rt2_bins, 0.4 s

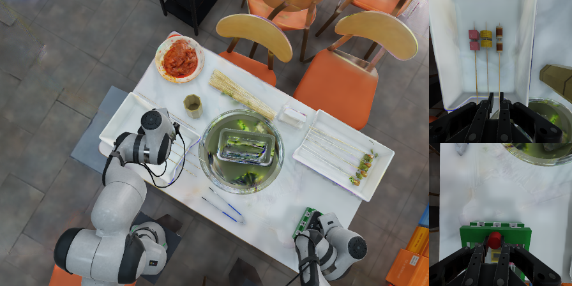R 415 -295 112, -1 12 -99, 100 7 0, 27. L 424 407 137, 0 -7 -100, 100 -2 0, 16. Camera 352 144 1475, 12 8 -99, 52 -85 0

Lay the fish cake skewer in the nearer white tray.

0 128 129 121 124 127 128 182 128 128 128 128 128 128 210
